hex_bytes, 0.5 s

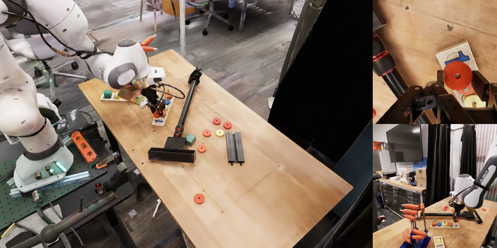R -126 796 819, 22 98 -1, -78 18 60, 35. Camera 862, 0 73 69, 100 0 0

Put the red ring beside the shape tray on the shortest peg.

80E8138937FF7FF80AFFF
